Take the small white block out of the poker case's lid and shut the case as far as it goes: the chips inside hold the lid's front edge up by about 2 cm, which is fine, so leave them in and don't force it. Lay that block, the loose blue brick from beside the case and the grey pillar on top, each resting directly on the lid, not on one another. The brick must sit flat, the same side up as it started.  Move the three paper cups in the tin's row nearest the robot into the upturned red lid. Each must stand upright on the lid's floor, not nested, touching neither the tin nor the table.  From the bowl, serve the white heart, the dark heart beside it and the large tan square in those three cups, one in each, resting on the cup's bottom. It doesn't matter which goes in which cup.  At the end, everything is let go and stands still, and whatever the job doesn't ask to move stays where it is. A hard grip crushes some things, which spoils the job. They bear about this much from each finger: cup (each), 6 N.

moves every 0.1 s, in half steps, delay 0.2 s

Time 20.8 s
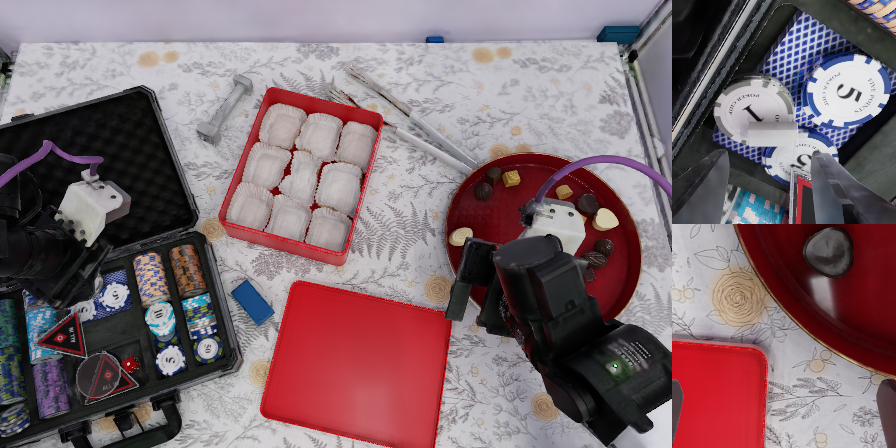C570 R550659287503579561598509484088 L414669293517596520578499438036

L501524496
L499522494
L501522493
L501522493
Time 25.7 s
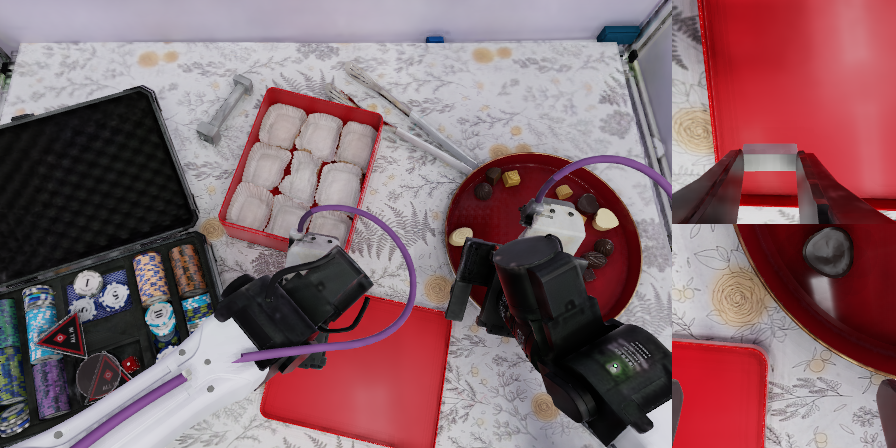C570 R550659287503579561598509484088 L487675272504598521598500482023

L515530513508496496490
L515522513508496496490
L515518513508496496490
L513518513507498498490
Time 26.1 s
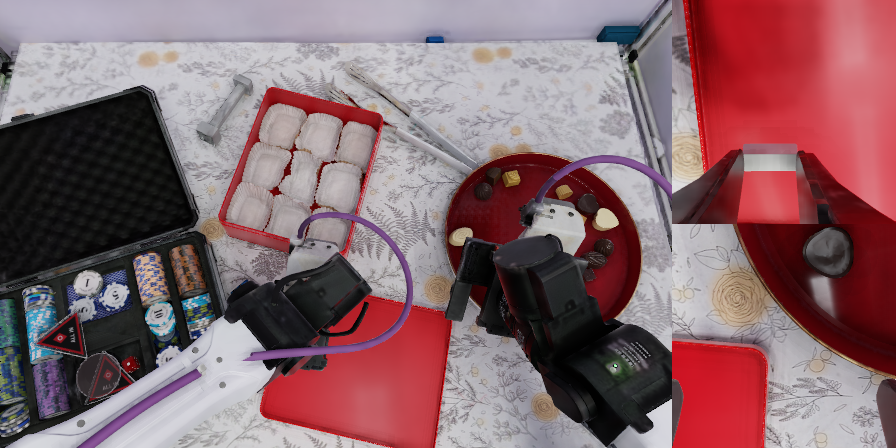C570 R550659287503579561598509484088 L487680272504598522599500483023

L509520511507498498490
L509520511506498499490
L508514509506498499490
L509506511506498499490
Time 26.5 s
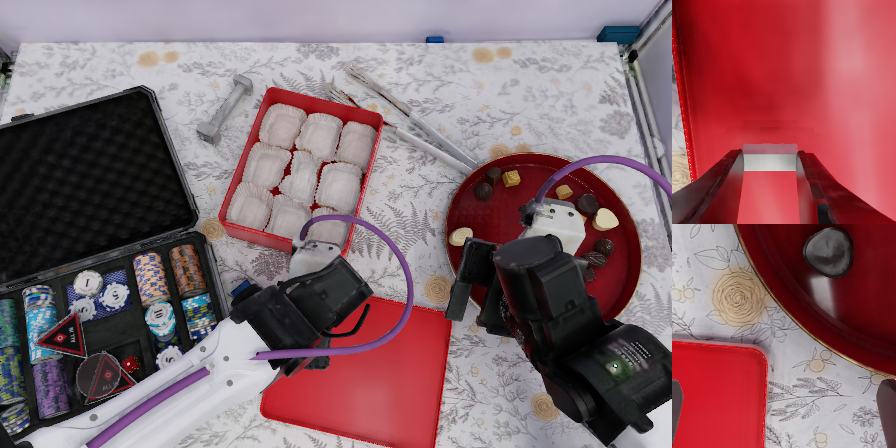C570 R550659287503579561598509484088 L488683272504597522599499484023

L509502511507498498490
L508500509507498498490
L508500509506498499490
L506500508
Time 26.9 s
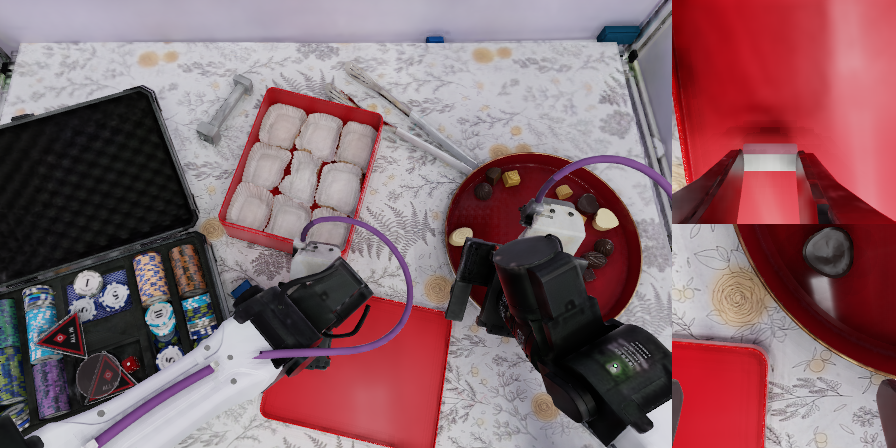C570 R550659287503579561598509484088 L488684272504597522599499484023

L506498508
L506498508
L505498507
L505498504
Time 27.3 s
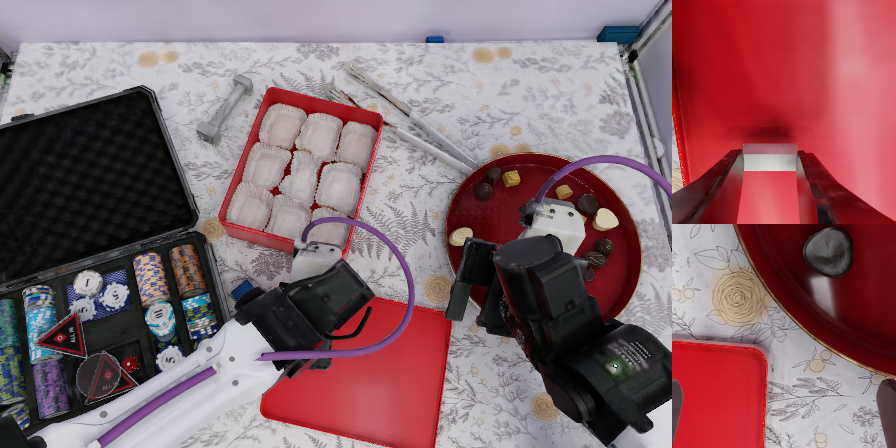C570 R550659287503579561598509484088 L489684272504597524599500484023

L505496504
L503496503
L503496503
L503496503
L503496503
L503496503
L503496503
hold
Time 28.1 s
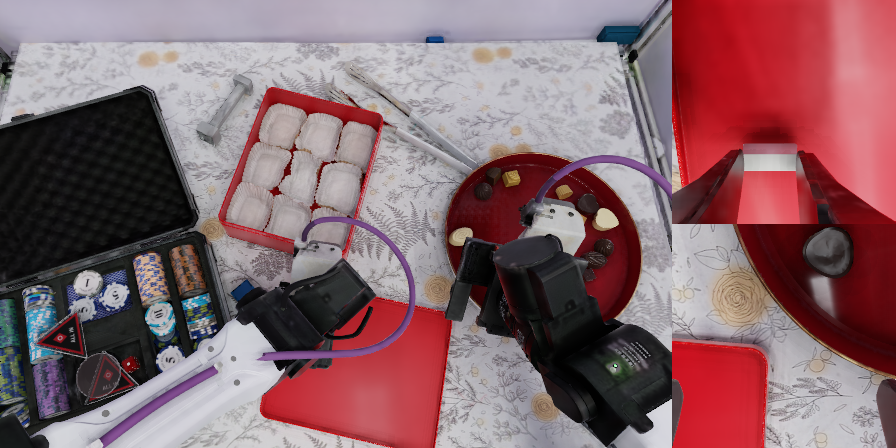C570 R550659287503579561598509484088 L489685273504597525599500485023

hold
hold
hold
L498500499500500500526
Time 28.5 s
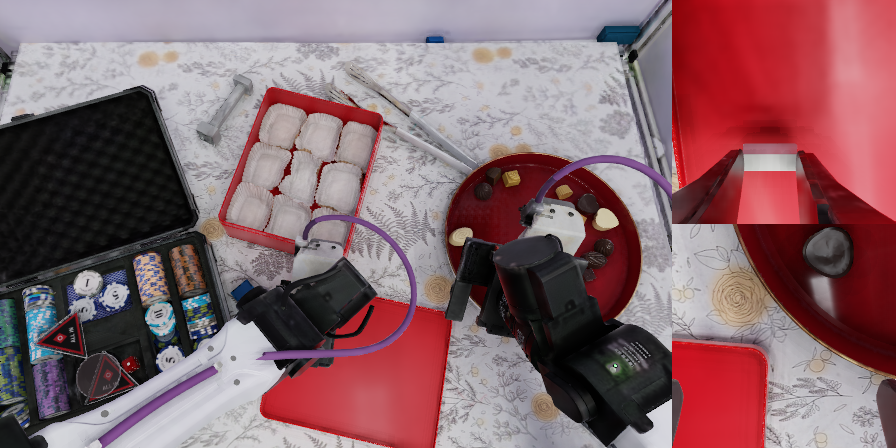C570 R550659287503579561598509484088 L489684273504597525599500485023

L498500499500500500526
L498500499500500500522
hold
hold
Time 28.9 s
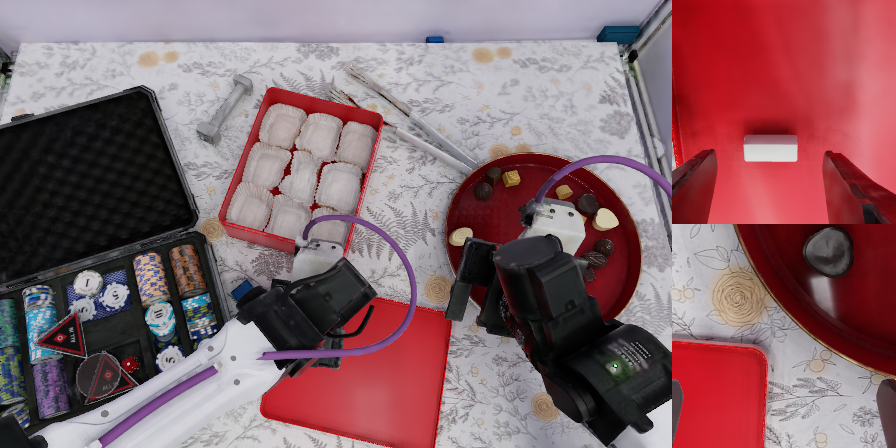C570 R550659287503579561598509484088 L489684273504597525599500485047

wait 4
L498480499
L498460499
L489432507501494496500
L479404516504486493500
L459404531509474486500
